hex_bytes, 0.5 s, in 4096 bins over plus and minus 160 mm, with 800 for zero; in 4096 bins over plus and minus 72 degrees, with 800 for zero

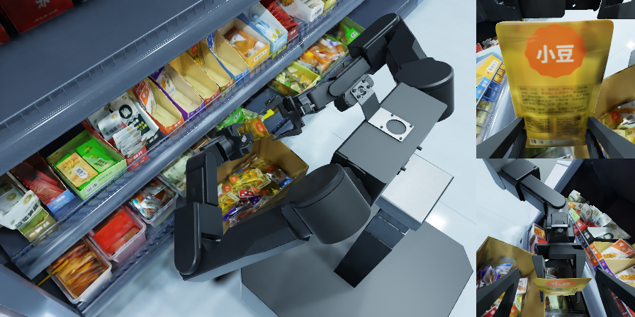R 93 858 700, -85 11 -52, -47 -61 64, 83. L 29 928 727, 64 26 72, 47 62 -64, 56. Camera 1455, 0 83 56, 100 0 0

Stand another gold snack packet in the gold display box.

7F58038A080080080028380080080080080080078A
